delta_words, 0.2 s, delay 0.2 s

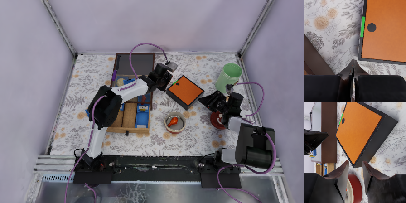R 254 866 495, -43 40 81, 64 77 -4, 28. L 60 874 605, 47 66 58, 77 2 -64, 0. Camera 966, -2 87 49, 100 2 0

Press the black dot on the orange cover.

R left 3 up 16 away 7 tipaway 3 ccw 1 tipleft 1 close 1 L right 48 up 3 away 19 tipaway 2 cw 7 tipright 4
